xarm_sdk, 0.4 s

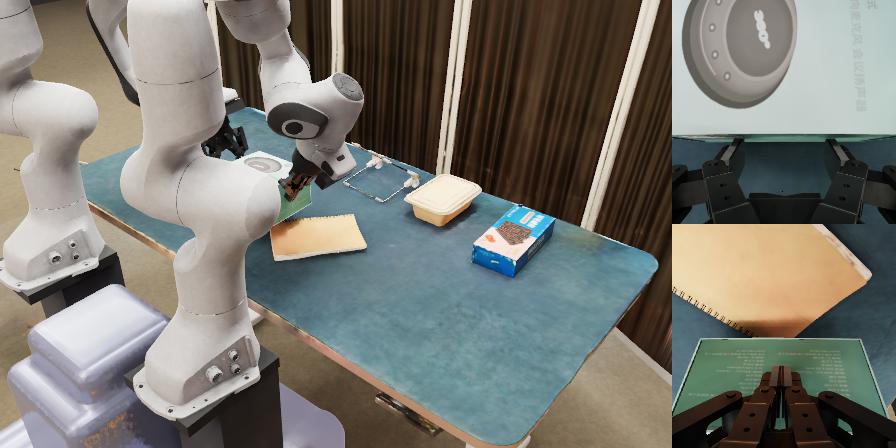R 369 -73 123, 0 49 -87, -100 -1 -1, 1. L 367 124 114, 1 -41 -91, -100 -2 0, 60. Camera -487 -933 807, 64 55 -53, 65 -76 0
right.set_servo_cartesian([369.4, -72.7, 123.0, -179.3, 29.4, -89.1])
right.set_gripper_position(14)
left.set_servo_cartesian([367.1, 124.0, 113.8, -179.9, -24.2, -88.8])
left.set_gripper_position(598)

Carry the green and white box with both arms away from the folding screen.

right.set_servo_cartesian([358.5, -0.6, 123.6, -179.9, 30.0, -89.3])
right.set_gripper_position(0)
left.set_servo_cartesian([356.7, 181.2, 116.4, -180.2, -24.8, -88.6])
left.set_gripper_position(600)
